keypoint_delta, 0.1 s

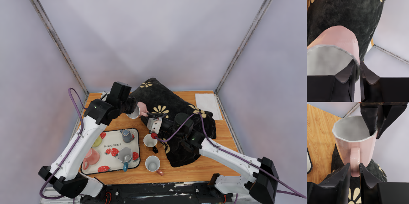R -24 567 359, -90 4 44, 28 -72 63, 13. L -89 539 414, 8 68 73, 24 -72 65, 7. Camera 891, 1 79 62, 100 -1 0

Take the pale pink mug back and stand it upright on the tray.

R500500499502492506494511490 L501504502498505496501495505
